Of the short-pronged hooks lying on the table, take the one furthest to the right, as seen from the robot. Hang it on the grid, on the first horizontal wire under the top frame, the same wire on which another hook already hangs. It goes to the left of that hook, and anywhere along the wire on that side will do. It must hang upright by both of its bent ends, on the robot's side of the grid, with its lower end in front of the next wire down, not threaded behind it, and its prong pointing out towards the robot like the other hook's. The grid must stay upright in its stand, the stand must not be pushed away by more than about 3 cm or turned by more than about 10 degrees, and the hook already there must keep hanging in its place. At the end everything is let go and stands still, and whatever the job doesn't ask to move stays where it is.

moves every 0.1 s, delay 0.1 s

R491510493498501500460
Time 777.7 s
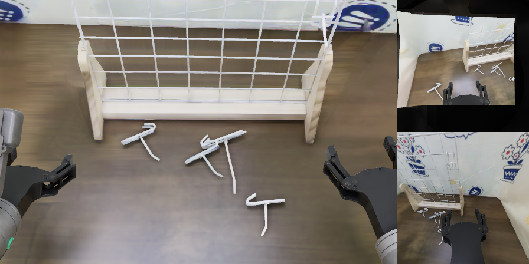C565 R552703342483529594598502518072e567691199 L445709340513562577599498485072e417694217

R482519485495503499460
R477522482494503500460
R477522482495503500477e498495488
R477524482495503499490e502495490
R475526481494502499500
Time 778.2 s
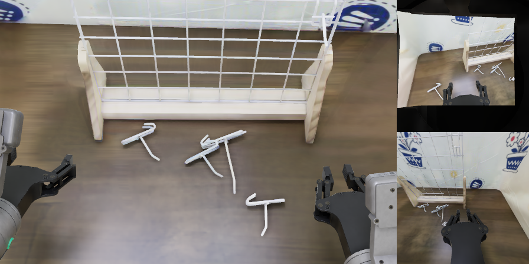C565 R544712335489536593599501511021e564690194 L445709340513562577599498485072e417694217

R484516489496501500500
R485516489496501500500
R483522486495503499500e501499497
R477528483494503500500e502499498
R484517490497500500500
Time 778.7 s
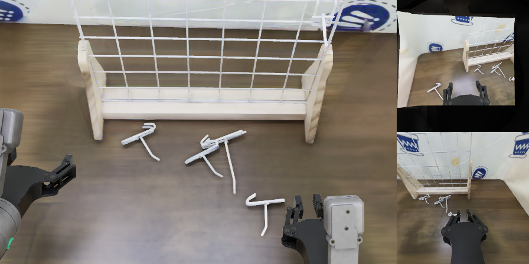C565 R537721329494543590600501507020e562689192 L445709340513562577599498485072e417694217

R486518491496501500500
R486523490496503499500
R483524489495502500500e501502504
R488518491496502500500e508502506
R492513497
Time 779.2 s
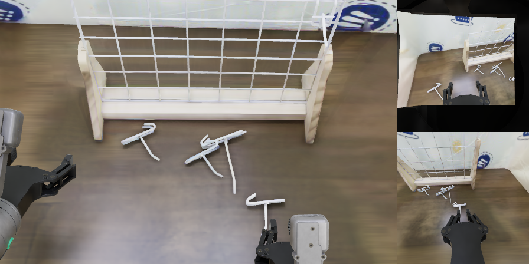C565 R529733323498550586600501502020e561689192 L445709340513562577599498485072e417694217

R493513499499500500500
R496512499
R496509499499501500500e508503508
R497508499e511503509
R496506501
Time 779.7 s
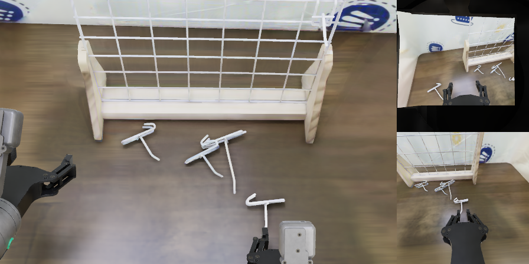C565 R526739322499552585600501500020e562690194 L445709340513562577599498485072e417694217

R497506500499500499500
R498507500
R497505500e507502507
R498502500e508501506
hold
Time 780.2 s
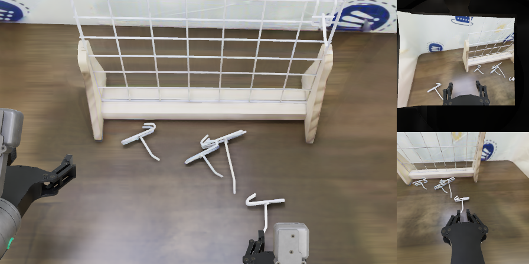C565 R525742322500553585600500500020e564691197 L445709340513562577599498485072e417694217

hold
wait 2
R499506510500499500500
R499510518500498500500
R501507517
R502507514
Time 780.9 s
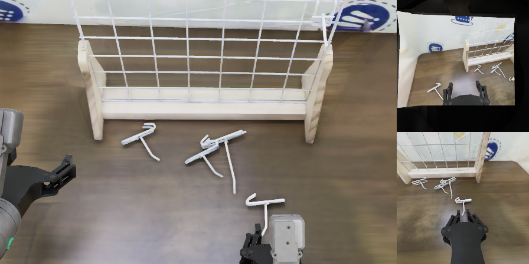C565 R525744326498553585600500503020e565692201 L445709340513562577599498485072e417694217

R500508512500499501500e506503515
R501508510e509503515
R501506508
R500504505
R500504504
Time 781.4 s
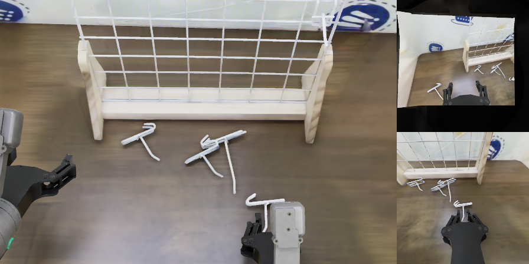C565 R525748331497553585600500503020e566694207 L445709340513562577599498485072e417694217

R499505504
R499507504
R499506504e505501508
R499503502500499500481e506500506
R501500501500499499481
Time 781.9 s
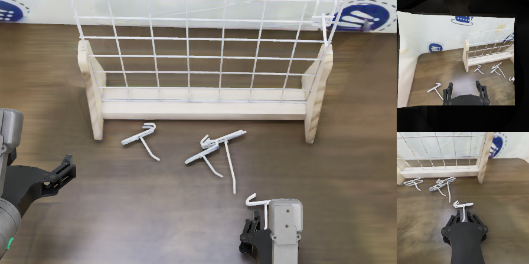C565 R525751333497553585600501503014e567694209 L445709340513562577599498485072e417694217

R500500500500500500492
hold
hold
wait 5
R500487501498500504499
R499474501497500509499
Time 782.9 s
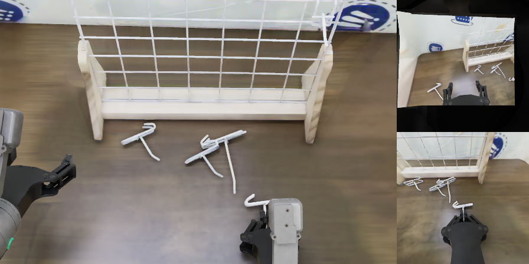C565 R525750333496554584600502504003e567694210 L445709340513562577599498485072e417694217

R500465504498501514499
R499466504496501517499
R499466505496501517499
R498464507497501517499
R497465508496501518499
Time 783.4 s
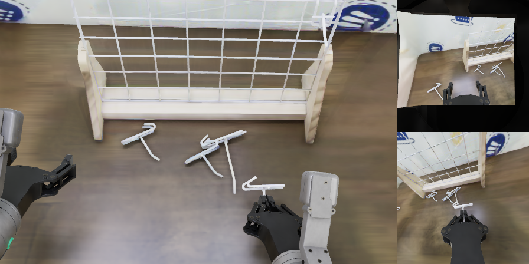C565 R523734334481557580596530502003e567694208 L445709340513562577599498485072e417694217

R497465509496502518499
R497464511497502518499e494503510
R496465511496501518499e496503513
R501479508498501509499
R502491505
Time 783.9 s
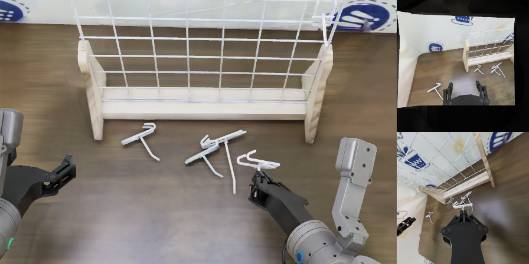C565 R520719338464554576581558497003e563695211 L445709340513562577599498485072e417694217

hold
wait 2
R498487505498500507499
R495474509496501515499
R496465514497502518499
R495466514497501518499e497502520
